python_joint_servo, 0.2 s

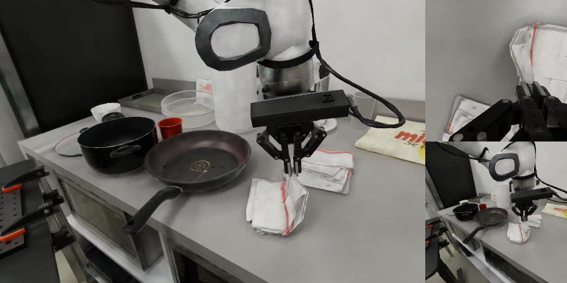R joints -24 47 -11 -85 10 139 -82, 624 -406 119, 9 -8 -99, -68 72 -12, 9. Camera 261 -674 408, 50 75 -44, 80 -59 -9
arm.servo_j([-0.414, 0.826, -0.200, -1.479, 0.181, 2.420, -1.423])
arm.gripper.move(0.009)

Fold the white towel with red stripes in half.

arm.servo_j([-0.284, 0.650, -0.260, -1.947, 0.180, 2.894, -1.338])
arm.gripper.move(0.000)
